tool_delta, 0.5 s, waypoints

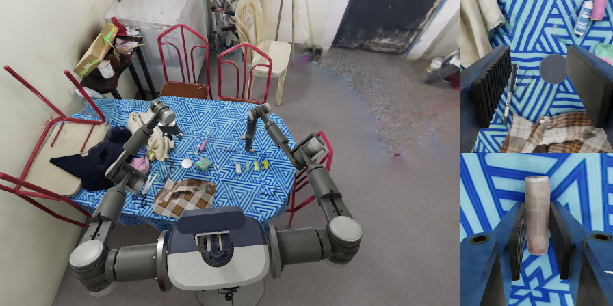R 91 1301 744, 0 100 0, 38 0 93, 18. L -315 1128 711, 2 99 13, 99 -1 -11, 43. Camera 1322, -2 88 48, 100 2 0

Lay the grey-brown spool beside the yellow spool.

R484495440500500512496 L500500500500500500502
